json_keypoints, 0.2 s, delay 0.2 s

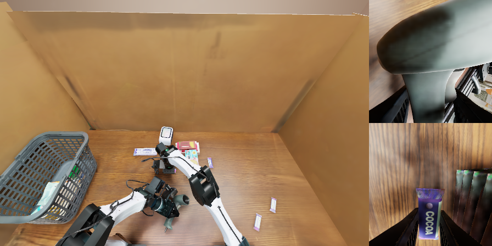R 402 78 39, 14 6 -99, 99 0 14, 25. L 164 34 63, -12 -65 -75, -38 -67 64, 49. Camera -45 -14 913, 71 0 -71, 1 -100 1
{"right": {"points": [384.6, 70.8, 157.3, 379.6, 77.9, 35.5, 423.9, 77.9, 42.0]}, "left": {"points": [177.9, 111.6, 153.2, 150.7, 10.6, 84.9, 177.2, 57.2, 40.7]}}

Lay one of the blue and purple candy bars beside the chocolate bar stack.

{"right": {"points": [382.2, 66.3, 135.6, 376.1, 66.2, 14.2, 414.6, 66.2, 18.4]}, "left": {"points": [177.9, 111.7, 153.1, 152.1, 12.9, 82.7, 176.0, 54.8, 42.9]}}
